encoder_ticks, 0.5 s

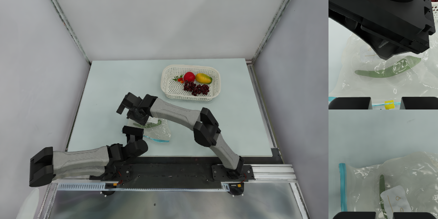R joints 63 130 120 -54 2 -6, 240 144 103, 23 37 -90, 92 -38 8, 0. L joints -71 49 17 -20 -49 -42, 162 162 57, 84 -14 -52, -18 -98 -2, 7. Camera -177 1 955, 50 3 -87, 0 -100 -3
2769,3527,3416,1432,2075,1981,0,1236,2602,2238,1820,1496,1565,7

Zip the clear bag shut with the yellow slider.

2768,3539,3406,1430,2060,1981,0,1223,2600,2241,1801,1485,1542,7
